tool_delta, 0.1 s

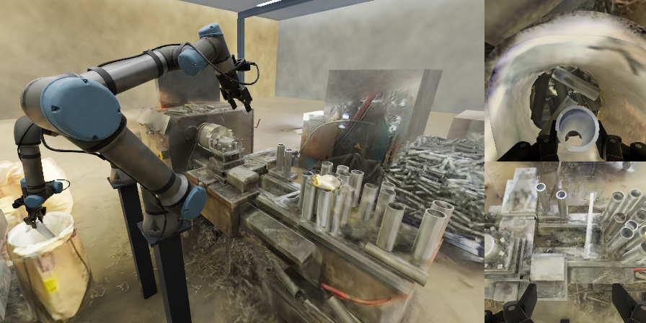R 0 144 946, 37 87 33, 65 1 -76, 88. L -1290 890 1170, -17 99 0, -2 0 100, 45. Camera 1496, 0 37 93, 100 0 0

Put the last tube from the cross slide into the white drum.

L499500496500500500519
